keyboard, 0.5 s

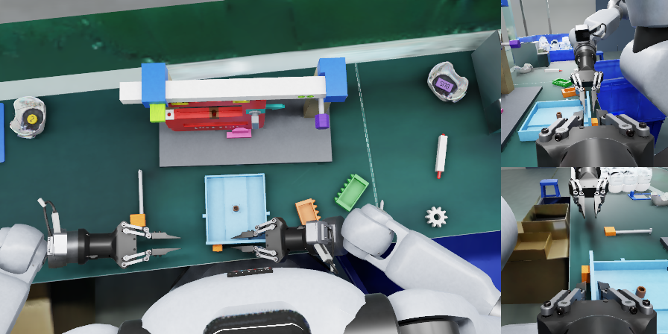R -32 1245 48, -87 50 -3, -4 0 100, 18. L -150 1181 44, 97 25 4, 4 0 -100, 20. Camera 1273, 0 99 17, 100 0 0

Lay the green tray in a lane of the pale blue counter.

R> d23 r14 w1 z2 L> x1
